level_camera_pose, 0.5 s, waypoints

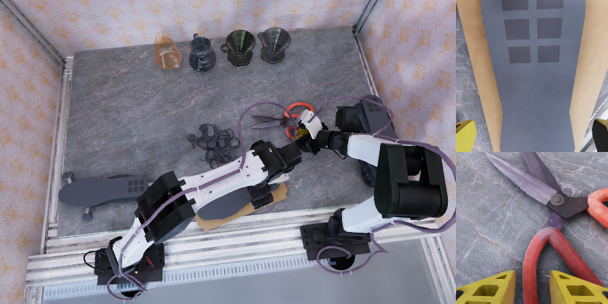R 217 852 349, -62 69 38, 60 9 80, 23. L 59 821 173, -8 100 -3, 39 1 -92, 83. Camera 878, -2 94 33, 100 2 0
R554713337438569538560509580023 L515705293492600497539501408083

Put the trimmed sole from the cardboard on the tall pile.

R553705341437565542558504581024 L513700292493600498540501408084
